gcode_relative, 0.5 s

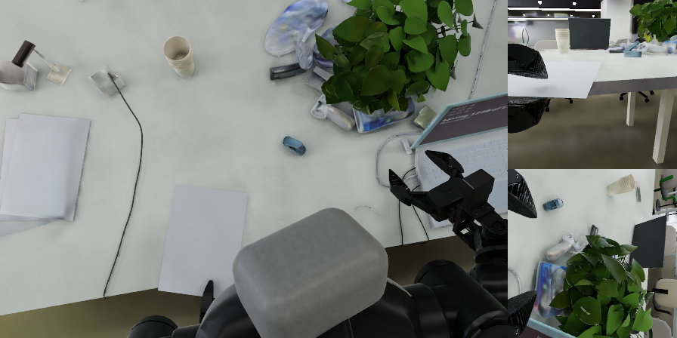R 272 -328 237, 79 24 -57, 28 -96 -1, 92. L 51 187 3, 91 -28 -30, -29 8 -95, 22. Camera 156 48 1130, 17 -3 -98, -18 -98 0

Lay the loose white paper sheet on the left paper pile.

T2 G91 G1 X0.1 Y-0.4 Z21.5 A0.1 B-0.8 C-0.3 S5.2
